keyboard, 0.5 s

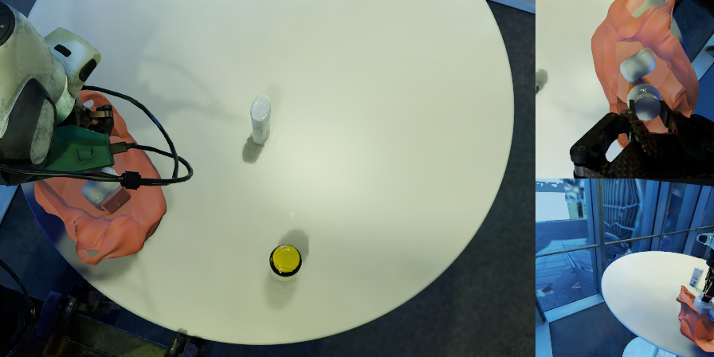R -277 877 297, 0 100 0, -98 0 -19, 39. Camera 1025, 0 96 27, 100 0 0

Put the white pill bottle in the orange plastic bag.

> f25 x39
